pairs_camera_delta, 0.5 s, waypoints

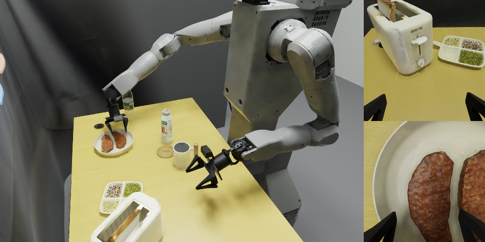R -346 60 1328, 18 96 21, -90 25 -36, 71. L 44 217 909, -86 51 -9, -37 -49 79, 89. Camera 854, 0 -83 -56

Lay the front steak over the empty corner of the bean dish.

R: position x=+5 y=+33 z=+11 rotation rx=+0.0 ry=-0.1 rz=-0.2 grip=-1 | L: position x=+1 y=-2 z=+0
